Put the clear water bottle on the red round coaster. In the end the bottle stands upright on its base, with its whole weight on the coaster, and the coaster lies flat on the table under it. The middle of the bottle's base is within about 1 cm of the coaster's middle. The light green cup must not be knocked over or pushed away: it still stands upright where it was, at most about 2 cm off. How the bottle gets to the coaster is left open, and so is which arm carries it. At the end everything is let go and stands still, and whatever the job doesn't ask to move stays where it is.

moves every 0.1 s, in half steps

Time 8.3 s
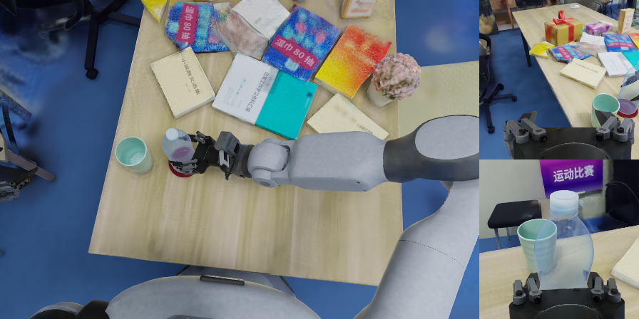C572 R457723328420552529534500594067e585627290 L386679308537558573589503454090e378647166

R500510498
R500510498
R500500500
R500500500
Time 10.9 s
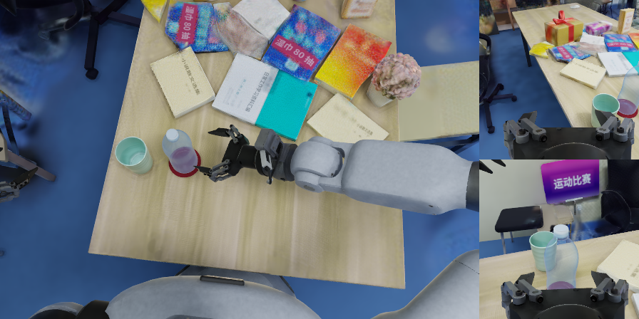C572 R476701320420552529534500594089e606610272 L386679308537558573589503454090e378647166

hold
hold
hold
hold
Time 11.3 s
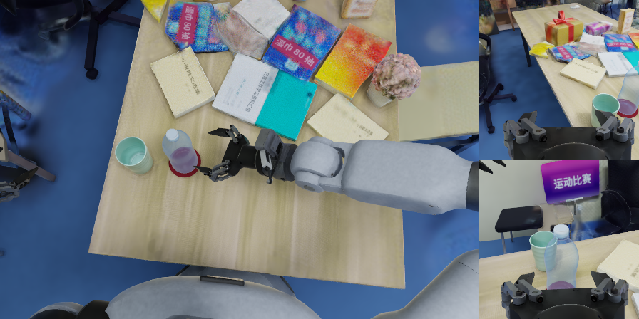C572 R476701320420552529534500594089e606610272 L386679308537558573589503454090e378647166

hold
hold
hold
hold
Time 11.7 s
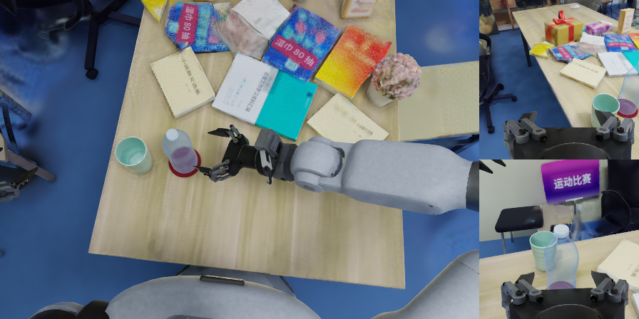C572 R476701320420552529534500594089e606610272 L386679308537558573589503454090e378647166

done
